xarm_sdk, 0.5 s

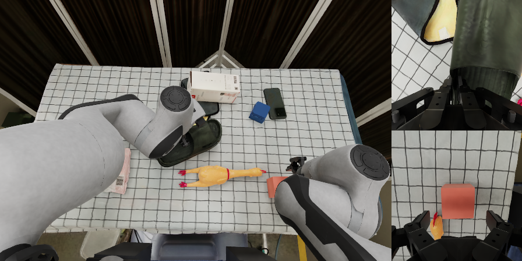R 317 -328 134, 0 0 -100, -100 -4 0, 85. L 478 61 95, 8 7 -99, -78 -61 -11, 7. Camera 216 -13 835, 36 0 -93, 4 -100 1
right.set_servo_cartesian([316.9, -328.2, 133.8, -179.9, 0.0, -87.5])
right.set_gripper_position(845)
left.set_servo_cartesian([478.1, 60.7, 95.4, -173.8, 0.6, -52.1])
left.set_gripper_position(67)

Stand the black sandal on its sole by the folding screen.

right.set_servo_cartesian([316.9, -328.3, 133.8, -179.9, 0.1, -87.5])
left.set_servo_cartesian([428.4, 209.1, 107.2, -173.4, 0.2, -31.4])
left.set_gripper_position(1)
